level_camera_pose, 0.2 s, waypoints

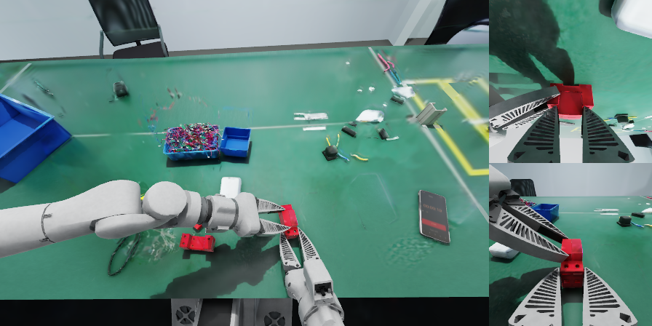R 107 601 126, -11 50 86, 99 0 12, 41. L 80 563 161, 77 63 10, -14 2 99, 44. Camera 630, -4 85 53, 100 5 0
R527650281489550586599500512041 L520641290577563510486502599044

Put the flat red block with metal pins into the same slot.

R527650281490550586599500512055 L520641290577563510486502599066
